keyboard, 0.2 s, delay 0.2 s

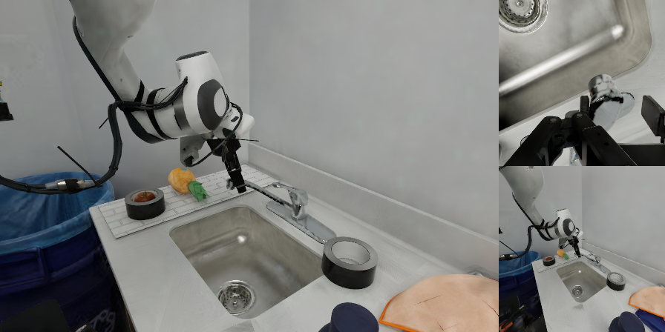R -28 325 696, 25 93 25, -21 -20 96, 56. Camera 455, 0 37 93, 100 1 0

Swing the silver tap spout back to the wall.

> d6 w26 i3 e7 j3 x1
